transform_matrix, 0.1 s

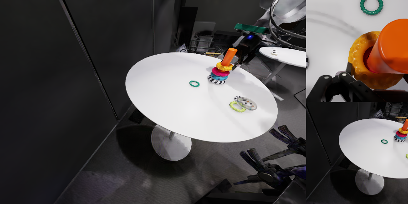R 655 -127 101, 5 49 -87, 98 -18 -4, 79. Camera 348 501 364, 62 -30 -73, -43 -90 1
matrix: 0.175 0.983 0.054 0.655 0.854 -0.179 0.488 -0.127 0.489 -0.039 -0.871 0.101; gripper: 0.079

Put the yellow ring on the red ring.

matrix: 0.163 0.982 0.096 0.661 0.848 -0.189 0.495 -0.128 0.504 0.001 -0.864 0.093; gripper: 0.056
